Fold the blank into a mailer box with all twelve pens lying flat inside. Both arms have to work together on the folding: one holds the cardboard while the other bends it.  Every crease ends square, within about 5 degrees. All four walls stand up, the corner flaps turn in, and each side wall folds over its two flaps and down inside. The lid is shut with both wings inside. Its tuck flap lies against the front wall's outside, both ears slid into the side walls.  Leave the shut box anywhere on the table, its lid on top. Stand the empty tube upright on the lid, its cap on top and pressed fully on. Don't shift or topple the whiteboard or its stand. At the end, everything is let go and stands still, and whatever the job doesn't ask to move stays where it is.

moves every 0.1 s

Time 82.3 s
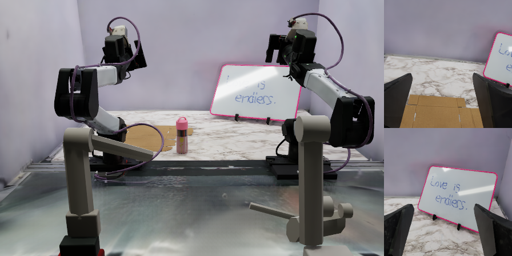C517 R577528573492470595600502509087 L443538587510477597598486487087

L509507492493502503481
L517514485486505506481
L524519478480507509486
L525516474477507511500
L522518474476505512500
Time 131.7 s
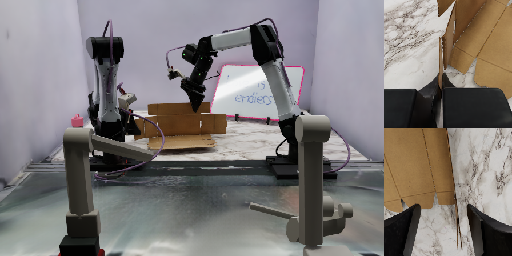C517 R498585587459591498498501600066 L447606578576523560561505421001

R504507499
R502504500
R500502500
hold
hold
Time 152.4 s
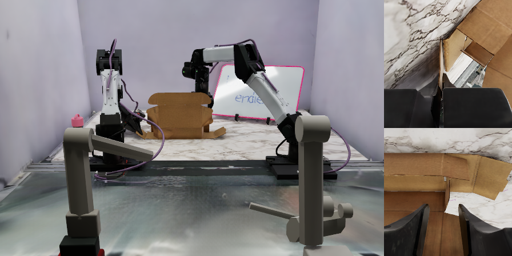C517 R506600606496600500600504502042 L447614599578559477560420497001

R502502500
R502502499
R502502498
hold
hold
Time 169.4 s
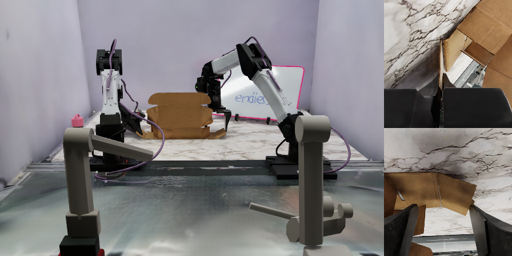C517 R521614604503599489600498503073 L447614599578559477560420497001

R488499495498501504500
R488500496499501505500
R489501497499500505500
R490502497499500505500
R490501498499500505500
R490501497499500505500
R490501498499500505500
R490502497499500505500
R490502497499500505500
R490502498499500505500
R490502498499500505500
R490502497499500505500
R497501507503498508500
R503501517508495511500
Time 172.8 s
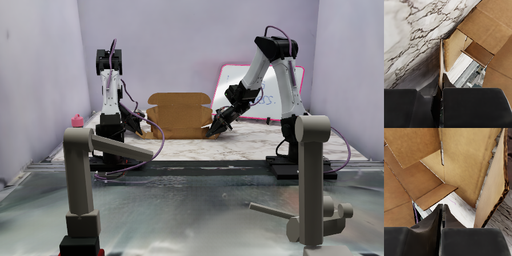C517 R514612590421561495561580500000 L446614599577559477560420497001

R509514536501505489500
R512516534500507485500
R516521527500508484500
R514518520502506485500
R511512515504504488500
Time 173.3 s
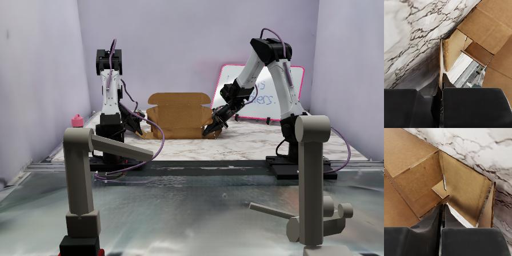C517 R511613598424565496565576496000 L446614599578559477560420498001

R508508514506502490500
R508507515507502491500
R509508516507502492500
R510508516507503492500
R510509516507502492500
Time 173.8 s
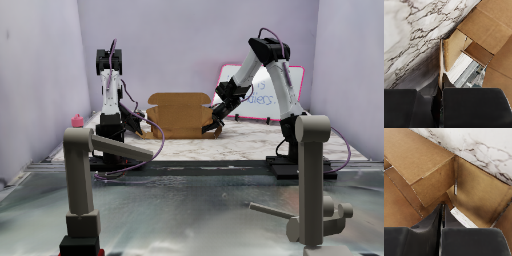C517 R507612598425565495566575500000 L446614599578559477560420498001

R510508516507502492500
R512509517506503492500
R515510516506503492500
R517511515505504492500
R518512514505504492500
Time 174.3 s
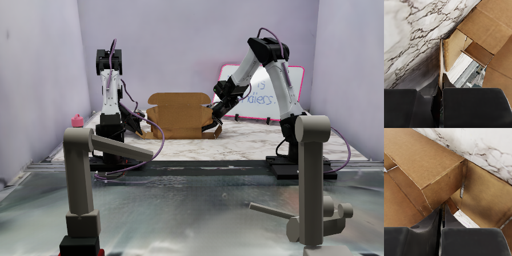C517 R505611598425565495566576501000 L446614599578559477560420498001

R517512515505504492500
R517512515505504492500
R517511514505504493500
R514508511505503494500
R511505510504502496500
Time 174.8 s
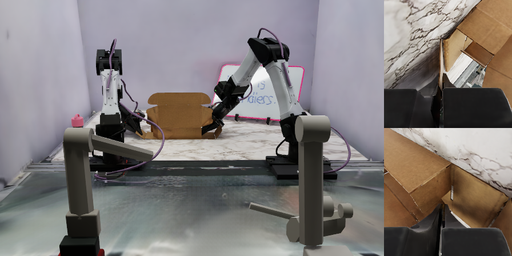C517 R508613600428570499570572502000 L446614599578559477560420498001

R507503506503501497500
R503501502
hold
R498498499
R498497499
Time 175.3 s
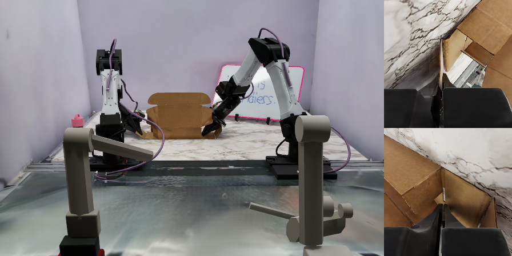C517 R510614601430572501572570503000 L446614599578559477560420498001

R498497499
R498497499
R498497499
R498497499
R499497500
R499497500
R506492500497500493500
R511487499495499485500
R516481499494498478500
R520482496493497472500
R522486489491497469500
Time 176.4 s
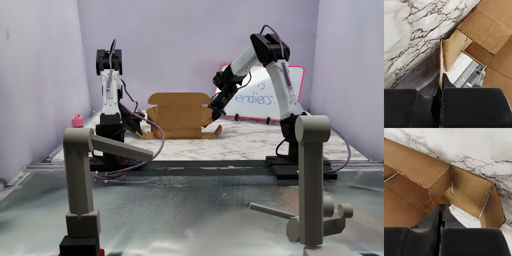C517 R511605606441581500581559501000 L446614599578559477560420498001

R522491484489498467500
R519497484490500466500
R518500486491502467500
R514500488494501468500
R512499489495501469500
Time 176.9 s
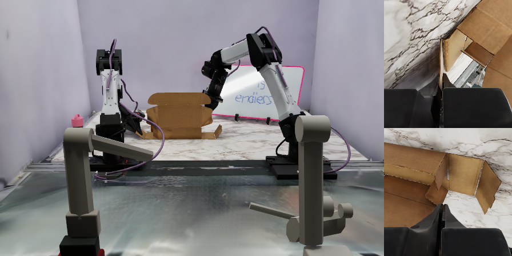C517 R511598607467594496594533501000 L446614599578559477560420498001

R513503489496502468540
R515506489496504465540
R511510490497503472540
R507511492499502480523
R504510492500501488519
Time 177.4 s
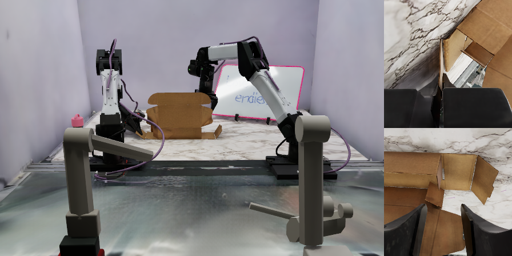C517 R508598607490599497599510501054 L446614599578559477560420498001

R502508495501501492512
R498507499502500495500
R495507500502500496500
R493507500502499496500
R493508501502499497500
